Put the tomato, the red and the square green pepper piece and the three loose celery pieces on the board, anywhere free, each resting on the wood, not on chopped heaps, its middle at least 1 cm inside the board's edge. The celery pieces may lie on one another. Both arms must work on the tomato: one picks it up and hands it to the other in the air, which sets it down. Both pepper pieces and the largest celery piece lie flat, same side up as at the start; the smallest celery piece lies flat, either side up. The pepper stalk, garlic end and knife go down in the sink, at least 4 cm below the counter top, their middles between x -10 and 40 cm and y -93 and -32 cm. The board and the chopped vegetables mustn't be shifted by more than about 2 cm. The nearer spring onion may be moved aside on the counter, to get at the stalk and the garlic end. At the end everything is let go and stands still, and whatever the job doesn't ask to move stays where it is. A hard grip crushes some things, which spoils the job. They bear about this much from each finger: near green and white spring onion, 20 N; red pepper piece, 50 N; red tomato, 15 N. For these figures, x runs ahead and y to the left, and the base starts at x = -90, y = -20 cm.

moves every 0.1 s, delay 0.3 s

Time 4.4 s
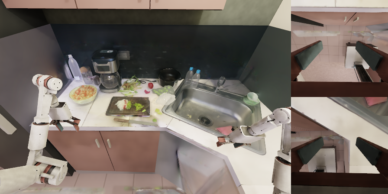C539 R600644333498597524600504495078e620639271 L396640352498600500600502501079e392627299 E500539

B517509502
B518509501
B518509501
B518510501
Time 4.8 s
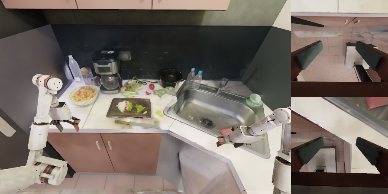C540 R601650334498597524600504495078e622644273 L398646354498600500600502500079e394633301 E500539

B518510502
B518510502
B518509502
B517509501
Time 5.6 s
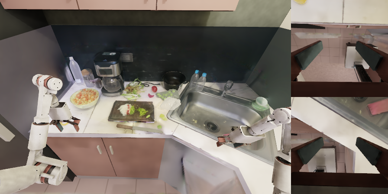C539 R596649335498597524600504495078e617644273 L393645353498600500600502501079e389632301 E500539

B518509502
B518509502
B517509501
B517509501
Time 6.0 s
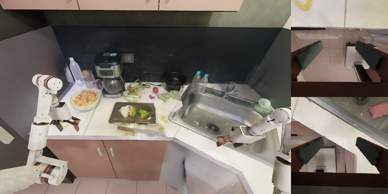C540 R597652331498597524600504493078e616646269 L393648353498600500600502499079e389635301 E500539

B517509501
B518509501
B518509502
B518509502
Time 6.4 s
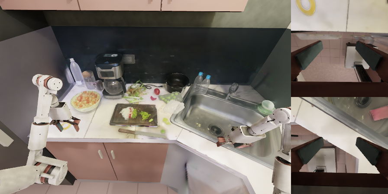C539 R602651334498597524600504494078e622645272 L398647354498600500600502500079e394634302 E500539

B518509502
B517509501
B517509501
B517509501
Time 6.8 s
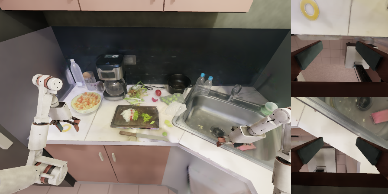C539 R604650335498597524600504494078e624645273 L400646356498600500600502500079e396633303 E500539

B518509502
B518509501
B518509501
B518509502
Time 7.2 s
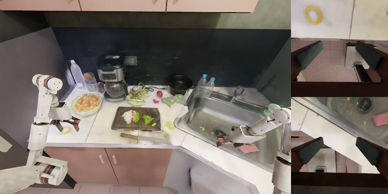C539 R600648335498597524600504495078e620643274 L397644355498600500600502500079e392632303 E500539

B518509502
B518509502
B517509501
B517509501
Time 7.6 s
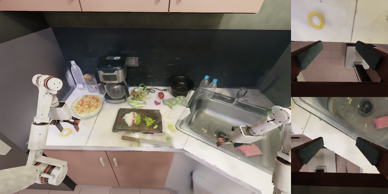C540 R603651335497597524600504496078e624646273 L399647352498600500600502502079e396635299 E500539

B517509501
B518509501
B518510502
B518510502
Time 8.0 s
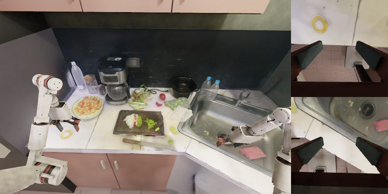C539 R598647332498597524600504496078e618641270 L394643350498600500600502501079e390630297 E500539

B518510502
B518509501
B517509501
B517509501
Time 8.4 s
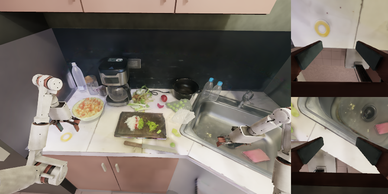C539 R599651333498597524600504495078e620646271 L396648352498600500600502501079e392635299 E500539

B517509501
B518509502
B518509502
B518509502
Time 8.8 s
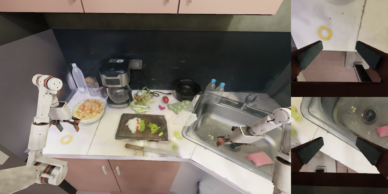C540 R604650331498597524600504495078e625645269 L400646349498600500600502501079e397633296 E500539

B518509501
B518509501
B517509501
B517509501
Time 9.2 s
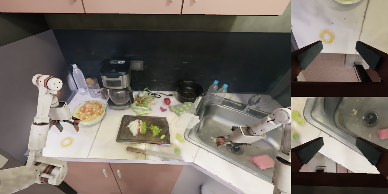C540 R601651334498597524600504495078e622645273 L398647353498600500600502501079e394634300 E500539

B517509502
B518509502
B518509501
B518509501
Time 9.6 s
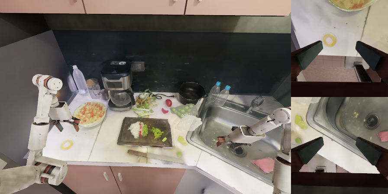C540 R603650334498597524600504495078e624645272 L400646353498600500600502501079e396633300 E500539

B518509501
B518509502
B518509502
B517509502
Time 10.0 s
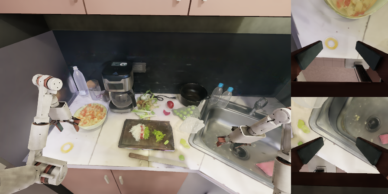C540 R605649331498597524600504494078e625643269 L402645351498600500600502500079e397632299 E500539

B517509501
B517509501
B518509501
B518509501
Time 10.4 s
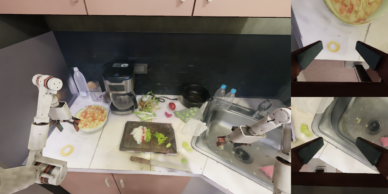C539 R603652332498597524600504495078e624647271 L399648351498600500600502501079e396635298 E500539

B518509501
B518509502
B517509502
B517509502
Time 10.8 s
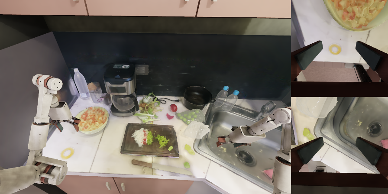C540 R599651334498597524600504495078e619645272 L395647353498600500600502500079e391634301 E500539

B517509501
B518509501
B518509501
B514507501
